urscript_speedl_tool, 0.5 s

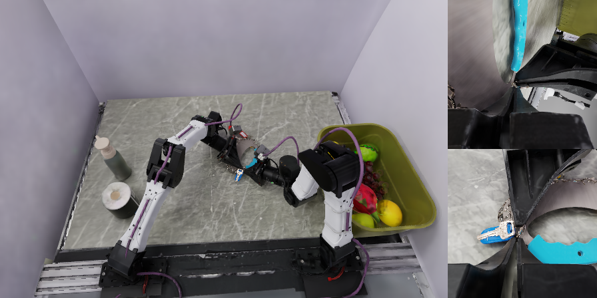R 75 855 484, -82 25 51, 53 1 85, 3. L 47 855 513, 84 42 -34, 40 -91 -13, 2. Camera 881, -1 82 57, 100 2 0

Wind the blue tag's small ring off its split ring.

speedl(in_tool([-0.001, -0.001, 0.000, 0.00, 0.00, 0.00]), a=5) # right
rq_move(255) # right
speedl(in_tool([0.001, -0.002, -0.009, 0.00, 0.22, -0.07]), a=5) # left
rq_move(255) # left
